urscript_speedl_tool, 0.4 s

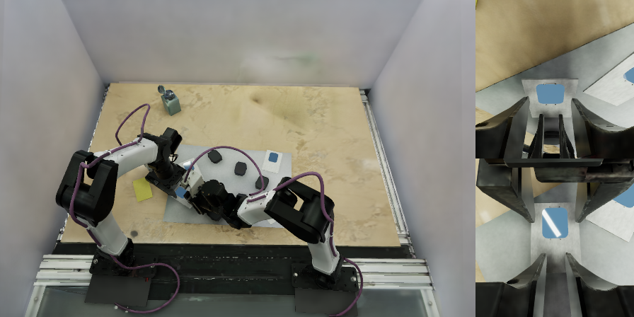R -140 941 391, -74 47 48, 54 0 84, 25. L -190 939 423, 0 100 0, 55 0 84, 48. Camera 966, 2 86 50, 100 -2 0

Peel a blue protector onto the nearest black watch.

speedl(in_tool([-0.078, -0.002, -0.005, -0.01, -0.24, -0.01]), a=5) # right
rq_move(184) # right
speedl(in_tool([-0.001, -0.003, 0.007, 0.00, 0.00, 0.00]), a=5) # left
rq_move(116) # left
